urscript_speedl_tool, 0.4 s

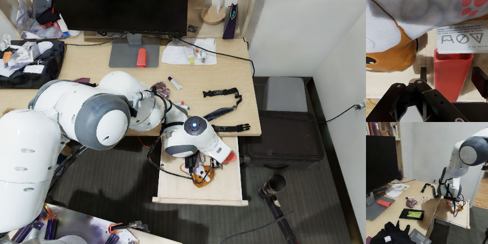R 157 978 321, 34 94 1, -5 1 100, 62. Camera 928, 0 89 45, 100 0 0

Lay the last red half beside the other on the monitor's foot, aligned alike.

speedl(in_tool([0.000, 0.000, 0.001, 0.00, 0.00, 0.00]), a=5)
rq_move(245)
